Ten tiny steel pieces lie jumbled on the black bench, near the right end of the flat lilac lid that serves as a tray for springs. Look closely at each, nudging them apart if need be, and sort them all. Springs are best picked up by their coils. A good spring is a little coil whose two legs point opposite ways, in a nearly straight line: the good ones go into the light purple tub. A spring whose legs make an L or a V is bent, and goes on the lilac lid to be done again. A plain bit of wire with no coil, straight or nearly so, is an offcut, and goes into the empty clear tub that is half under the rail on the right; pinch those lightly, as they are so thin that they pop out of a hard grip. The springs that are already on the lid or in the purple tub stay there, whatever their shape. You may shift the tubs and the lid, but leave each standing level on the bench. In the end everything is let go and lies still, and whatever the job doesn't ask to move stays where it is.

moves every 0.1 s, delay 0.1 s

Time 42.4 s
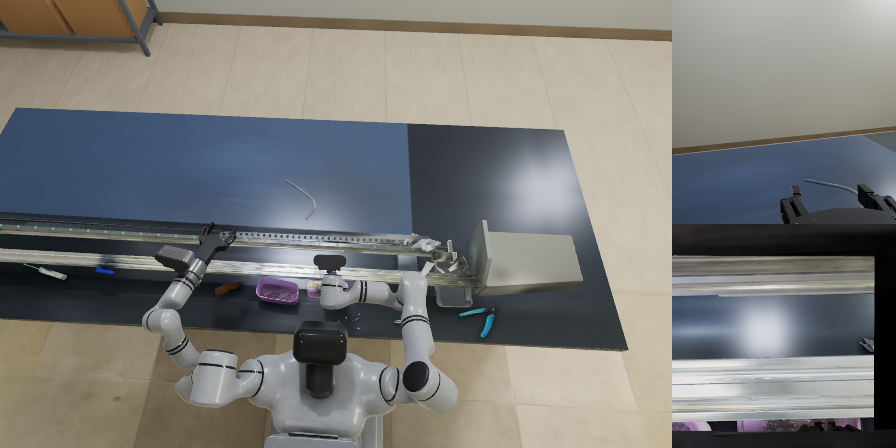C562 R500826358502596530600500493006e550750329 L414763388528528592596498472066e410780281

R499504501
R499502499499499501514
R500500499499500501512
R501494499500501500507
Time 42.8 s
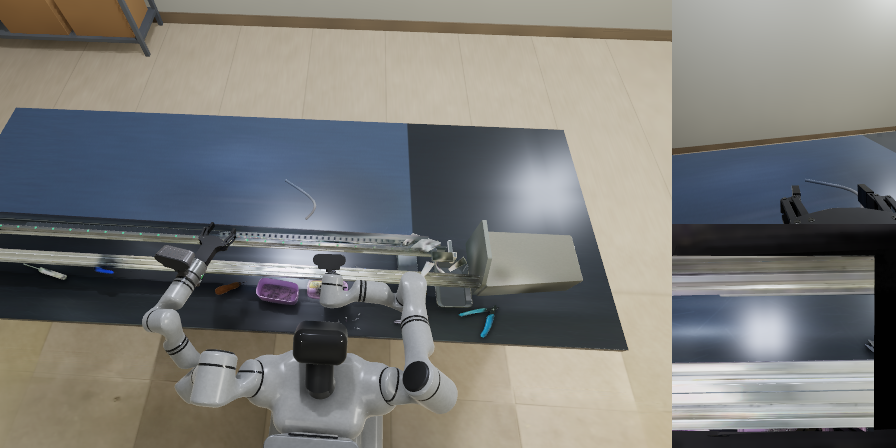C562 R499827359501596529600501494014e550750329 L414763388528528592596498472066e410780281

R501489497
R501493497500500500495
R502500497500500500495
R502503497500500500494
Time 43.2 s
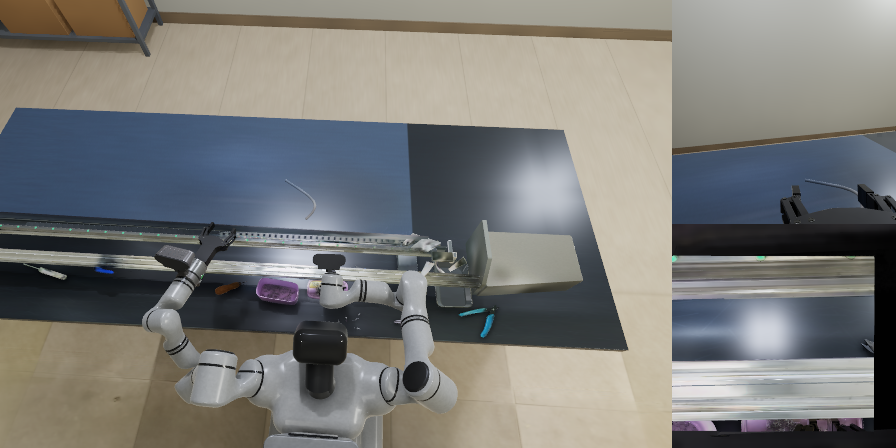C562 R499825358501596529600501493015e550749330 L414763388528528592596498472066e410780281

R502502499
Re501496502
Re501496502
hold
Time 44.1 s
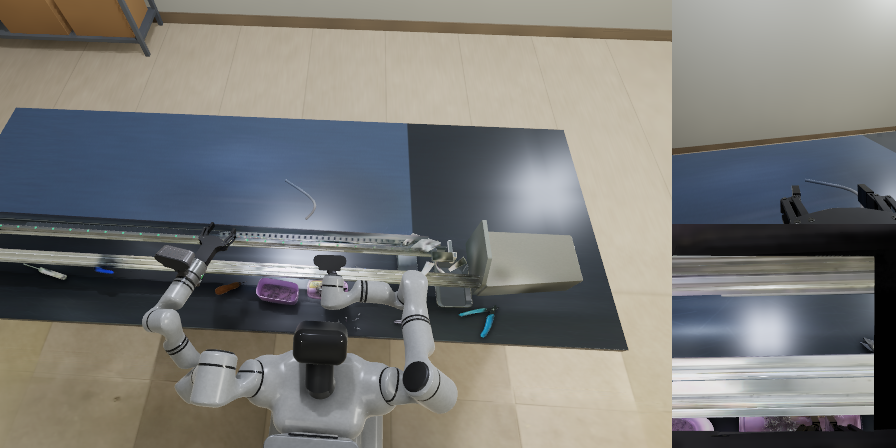C562 R500825356501596528600501494010e551749330 L414763388528528592596498472066e410780281

R515493415474491500500e510517490
R514492429478492500500e508515491
R507496468490496500500e502507496
R501499492
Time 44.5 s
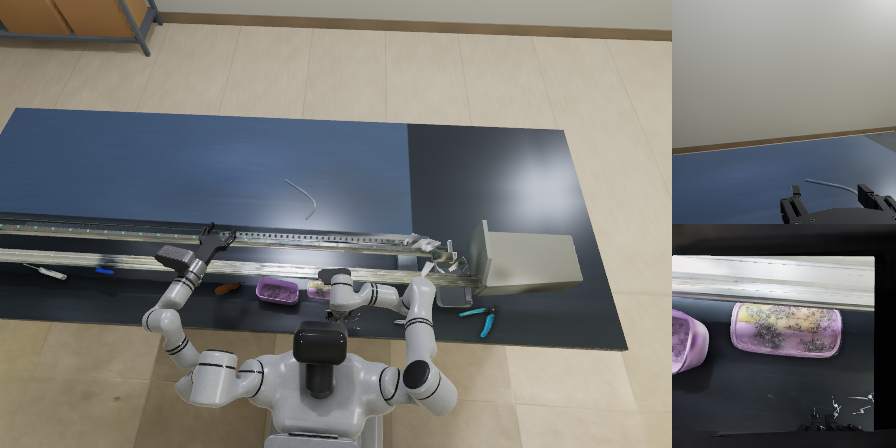C562 R504823331500600501600500504010e555754327 L414763388528528592596498472066e410780281

hold
hold
hold
R499509503
R499518507
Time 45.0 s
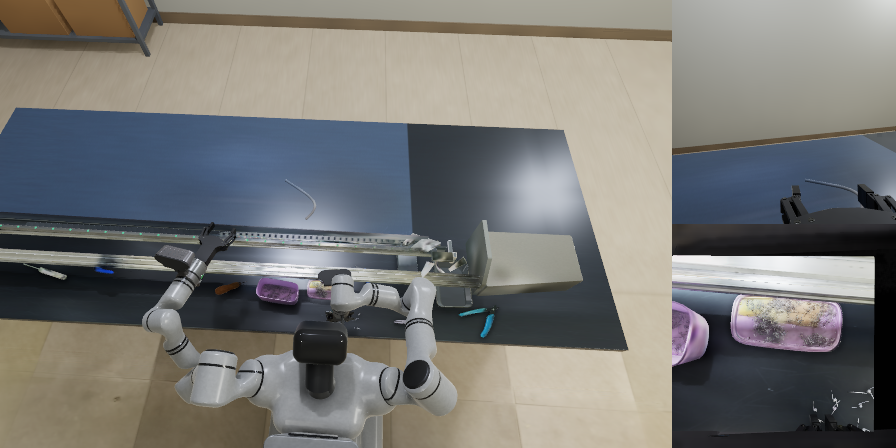C562 R505823330500600500600500505010e555754327 L414763388528528592596498472066e410780281

R499517506
R499511502
R499508500
R499507500
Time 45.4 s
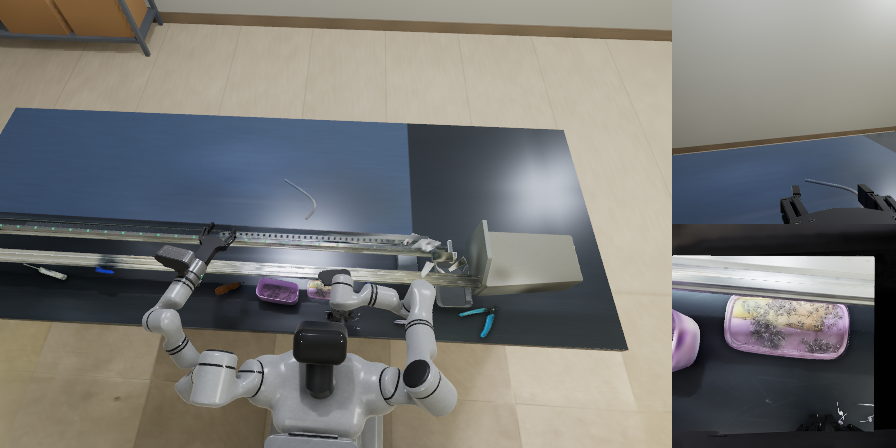C562 R505829332500600500600500504010e556756326 L414763388528528592596498472066e410780281

R499504500e500496502
R499502500e500494503
R500501500500500500495
R500502500500500499495
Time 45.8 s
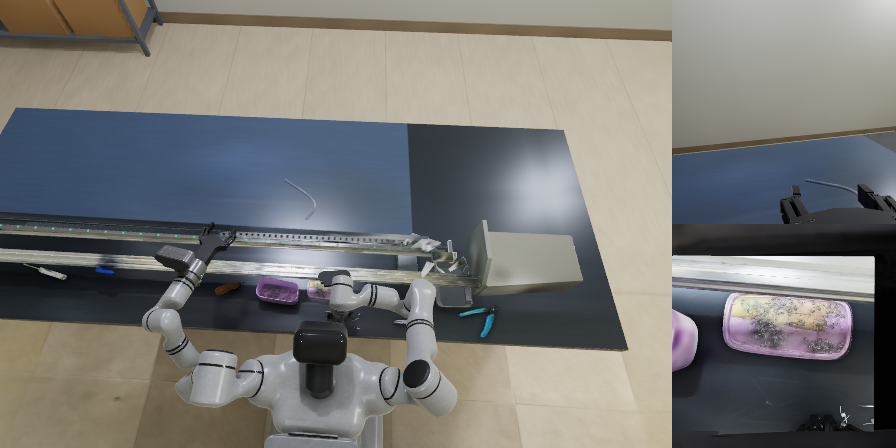C562 R504830332499600500600500504007e556755326 L414763388528528592596498472066e410780281

R500501500500500499495
hold
hold
hold
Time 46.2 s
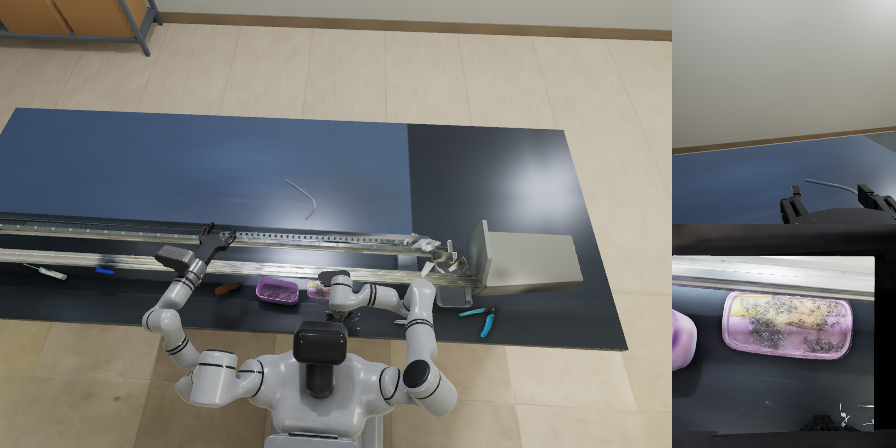C562 R504830332500600500600500504003e556755326 L414763388528528592596498472066e410780281

R500496500500500500507
R500492500
R500480500
R501471501
R501481502
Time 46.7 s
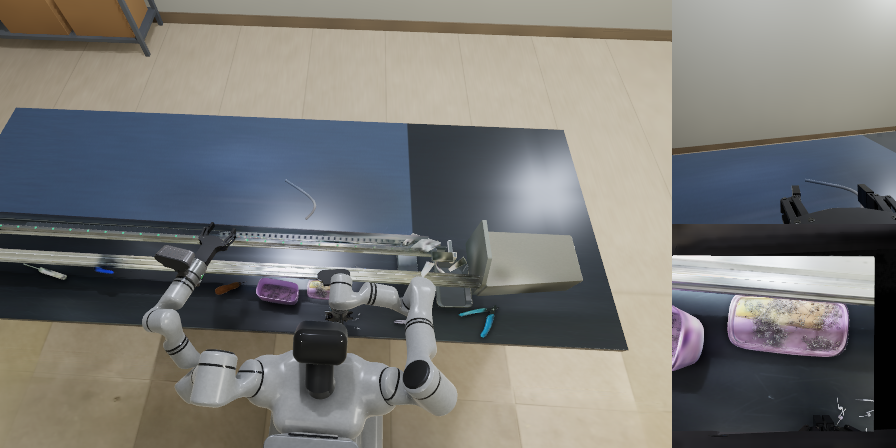C562 R504825331500600500600500504003e555753327 L414763388528528592596498472066e410780281

R502494502
R502499501
hold
hold
hold
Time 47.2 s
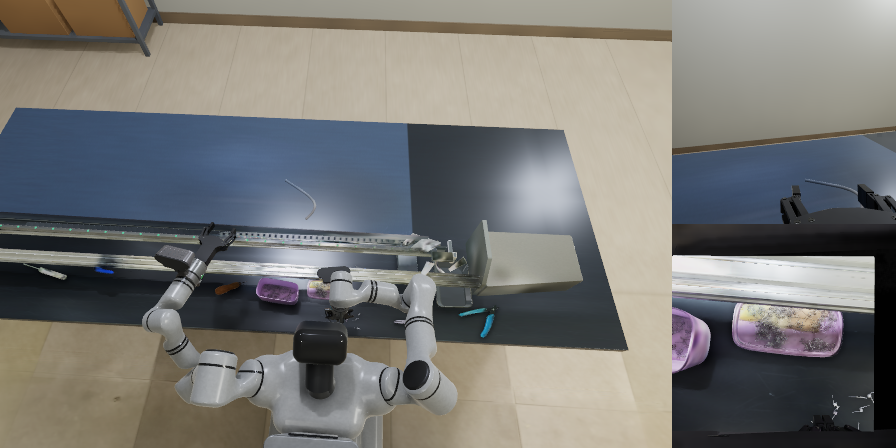C562 R504822332500600500600500504003e554751328 L414763388528528592596498472066e410780281

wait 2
R494499503500500501500e497499501
R477496512502501504500e488495503
R453493522504501508500e477491505
R435489529506500511500e466488505
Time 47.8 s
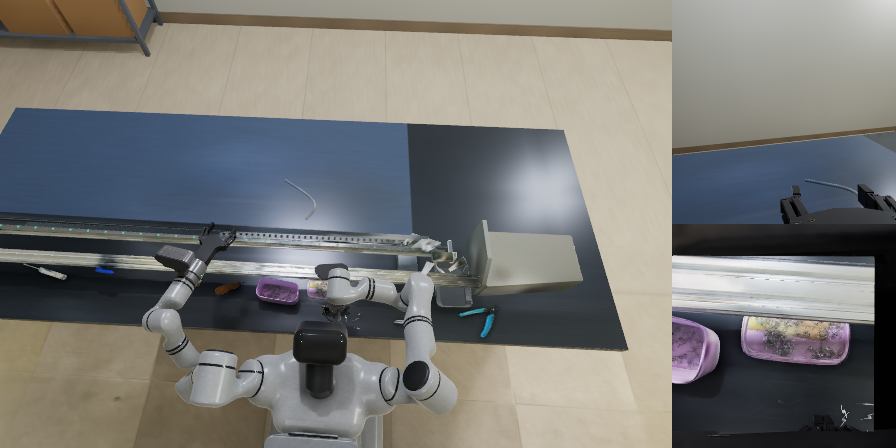C562 R498821335497600502600503503003e551750329 L414763388528528592596498472066e410780281

R426485531507500512500e460485504
R424483529507500511500e457484501
R428483525507499510500e457485497
R437486519506498509500e463487495
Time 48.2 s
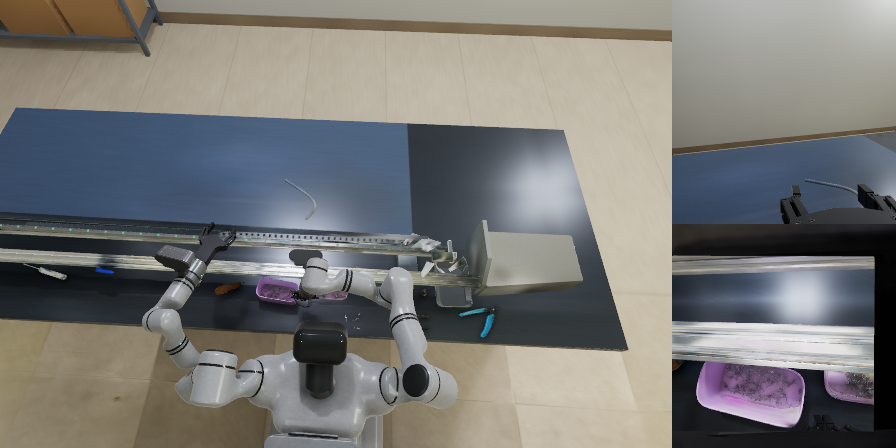C562 R470815349481598511598518503003e537744330 L414763388528528592596498472066e410780281

R452490512505498507500e472490494
R471494507503499504500e482494496
R488498502e491498497
R497500500
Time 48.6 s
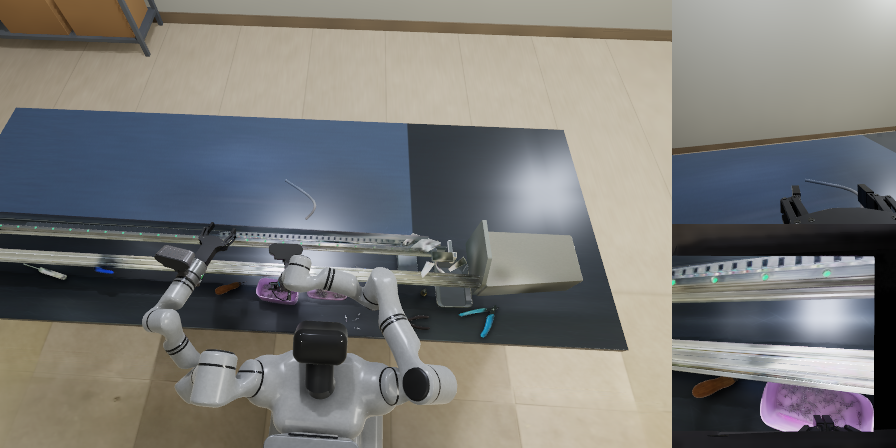C562 R454811354473595516596526506003e527740329 L414763388528528592596498472066e410780281

R499501499
R499501499
hold
hold
hold
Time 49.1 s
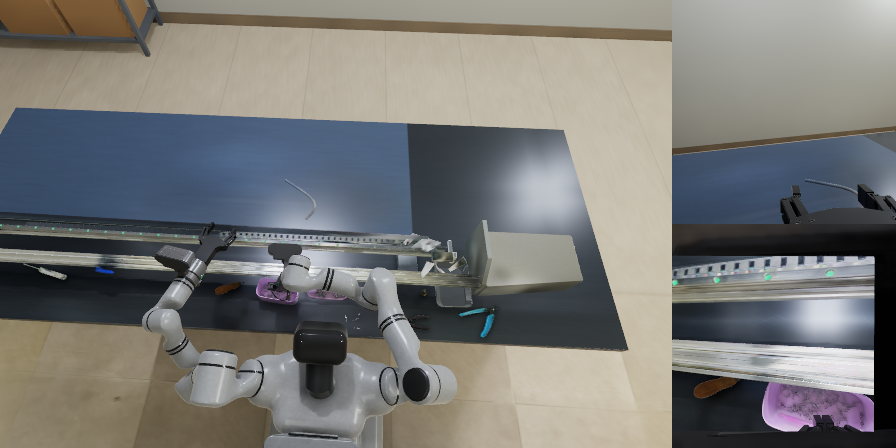C562 R453811353473595516596526506003e526741328 L414763388528528592596498472066e410780281

hold
R495514502
R491527504
R490533503
R489533503
R492522502e490497496
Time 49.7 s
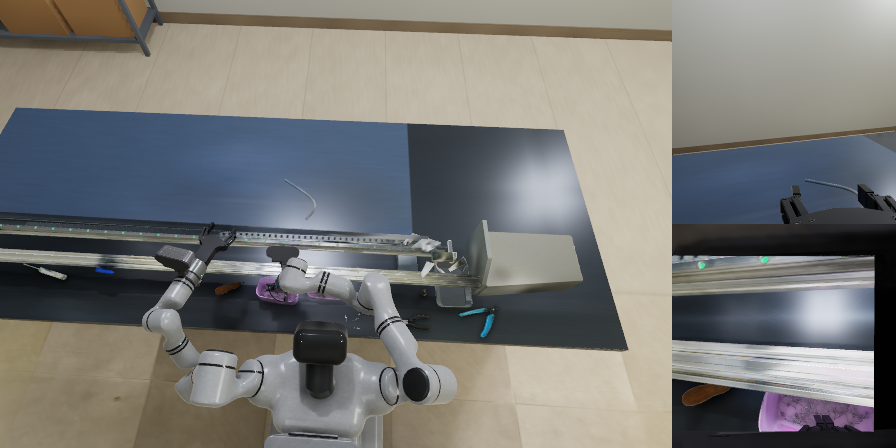C562 R450821356473595517596526506003e523743326 L414763388528528592596498472066e410780281

R495512500e494493500
R497503503
R500502503
R500500500500500500514
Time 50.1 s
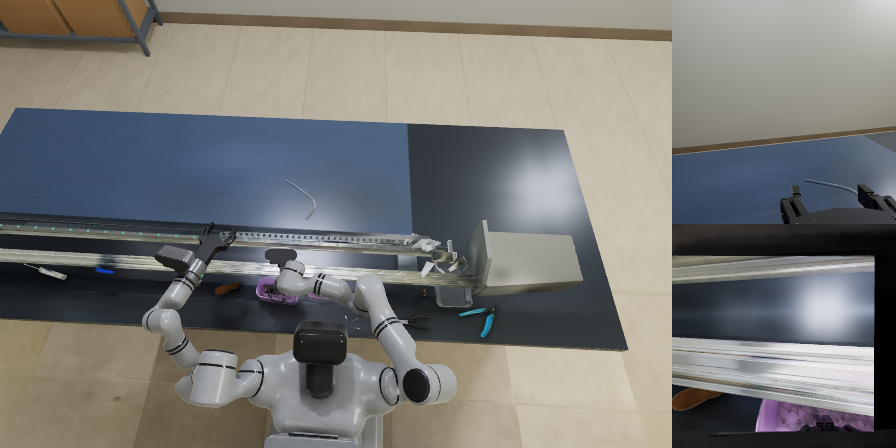C562 R448826356473595516596526506003e521743325 L414763388528528592596498472066e410780281

R500500500500500500506
R505483497e508484510
R509466494e515475516
R512455498
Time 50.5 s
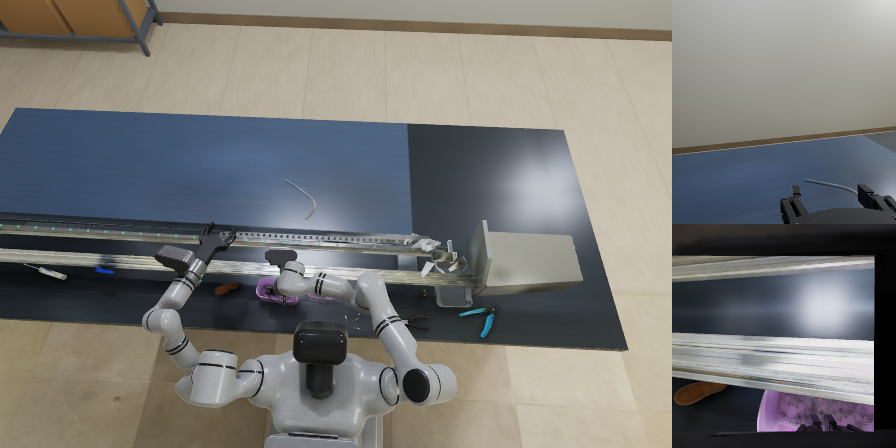C562 R449822354473595516596526506009e523740327 L414763388528528592596498472066e410780281

R515457500
R509474500
R504491503
hold
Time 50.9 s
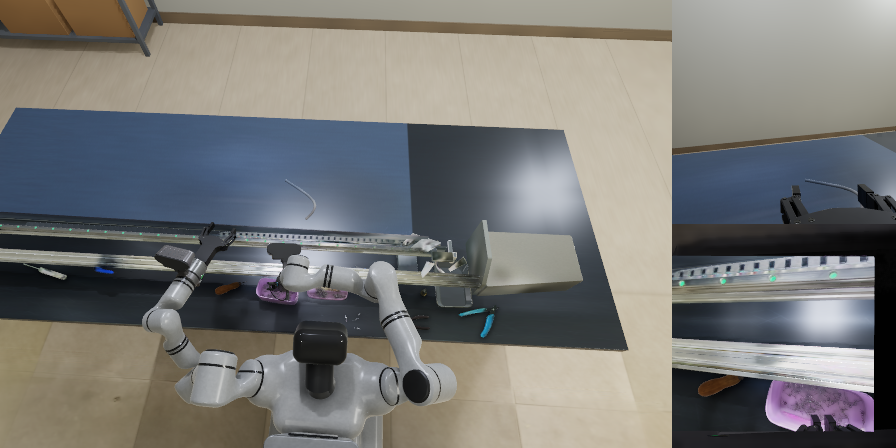C562 R453809353473595516596527506008e528733331 L414763388528528592596498472066e410780281

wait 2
R505501499500499499500e502500501
R515505494500493496500e508503502
R530511487500486493500e517508504
R544515482500482491500e527512505
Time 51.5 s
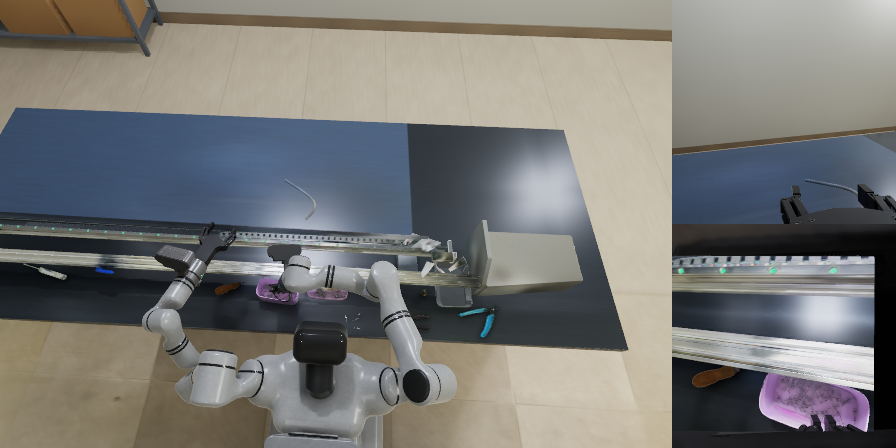C562 R457810351475596515596523514008e530733331 L414763388528528592596498472066e410780281

R556518478499478489500e533515505
R563519474499475488500e537517503
R567518471498473489500e539518500
R566516470497473489500e539518497
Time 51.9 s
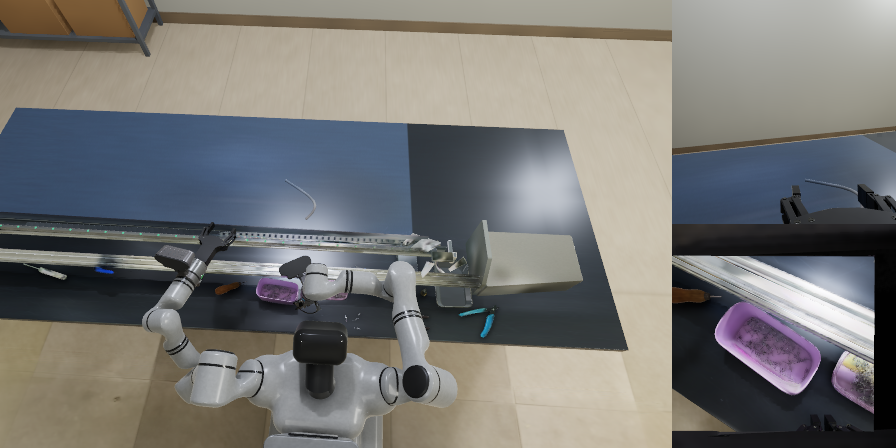C562 R479817340486599507587508549008e542739333 L414763388528528592596498472066e410780281

R563514471497476490500e535516495
R553511472497479492500e531514493
R542507479498485494500e524511494
R525504488499491497500e515506496
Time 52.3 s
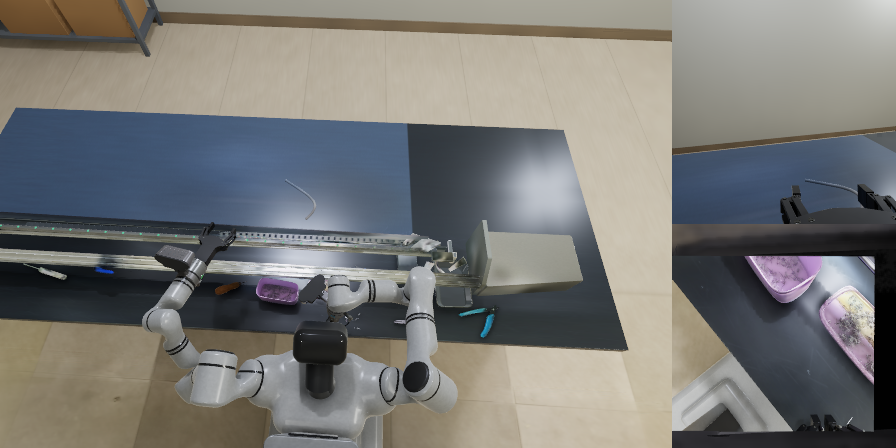C562 R502822328498600501565501576008e555745331 L414763388528528592596498472066e410780281

R511502496499497499500e507503498
R503501500
hold
hold
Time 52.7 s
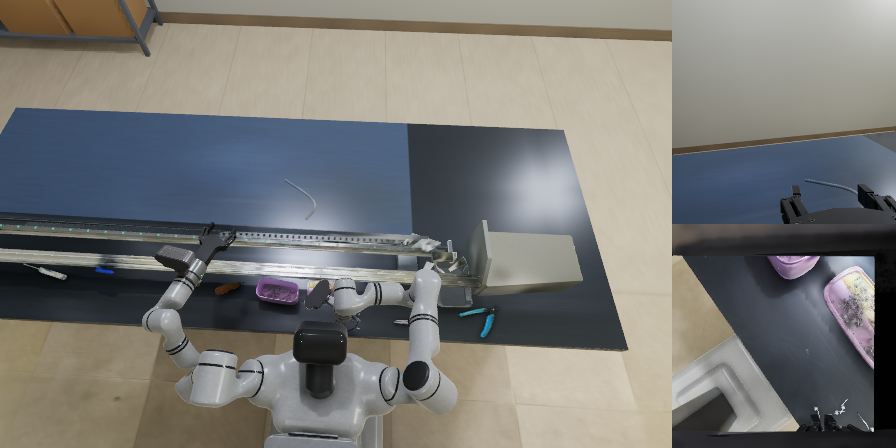C562 R507823327500600500561500579008e558746330 L414763388528528592596498472066e410780281

hold
R497509503
R493518506
R493516502
R496511499
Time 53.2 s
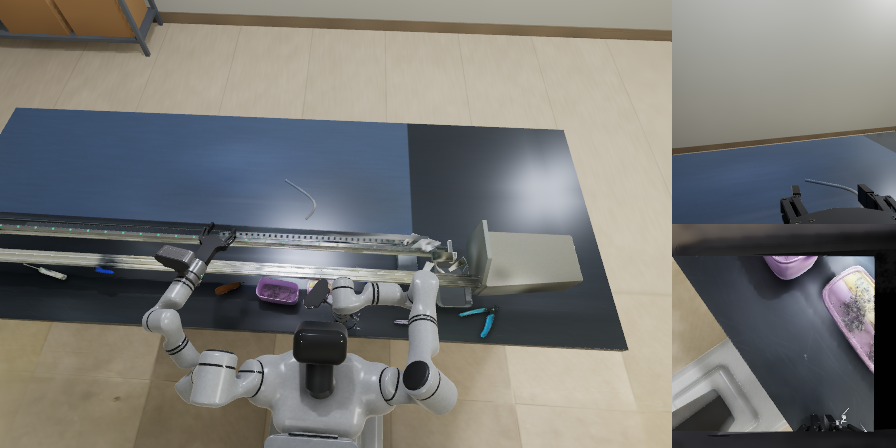C562 R506827328500600500561500579008e558748330 L414763388528528592596498472066e410780281

R499508499
R499507499
R499504499
R499504499
